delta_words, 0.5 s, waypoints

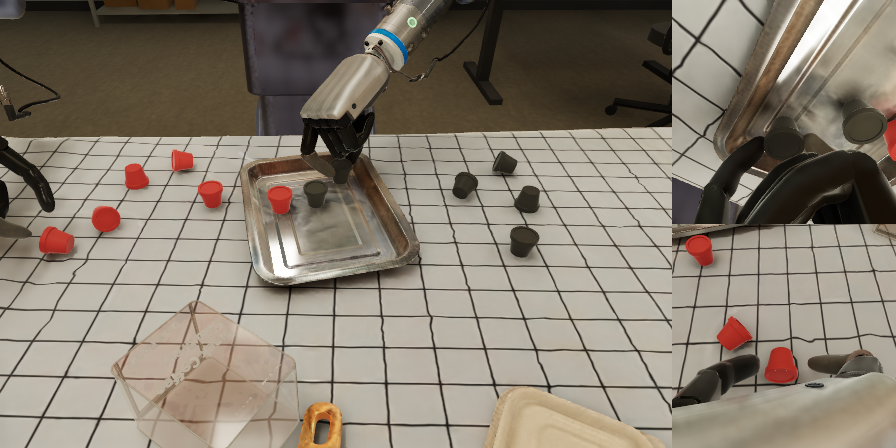R -320 316 407, 73 68 -4, -6 0 -100, 38, tips 0 94 120, -10 128 143, -23 81 103, -33 82 79, -50 83 72. L 9 334 551, -18 97 18, -72 0 -69, 29, tips 15 93 117, 37 118 140, 35 78 87, 45 82 71, 57 85 57. Camera 362, 0 62 79, 100 -1 0

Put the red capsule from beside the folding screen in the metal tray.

R right 3 down 31 away 2 tipaway 0 close 13t501502497i500496499 L right 1 up 11 away 2 cw 1 open 11t501499502i500502500
